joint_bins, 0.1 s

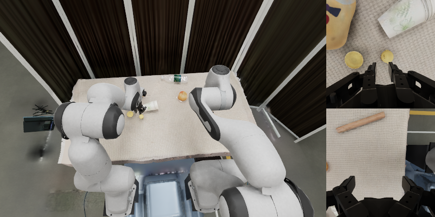R joints 0 -40 1 -152 -1 112 45, 331 -250 305, -1 -2 -100, -100 -2 1, 85. L joints -4 9 -8 -141 1 149 -37, 470 148 91, -1 -1 -100, -36 -93 1, 24. Camera -138 12 1137, 51 -3 -86, -5 -100 1

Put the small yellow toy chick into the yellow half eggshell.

128 128 128 128 128 128 128 255 125 129 129 128 128 130 115 185
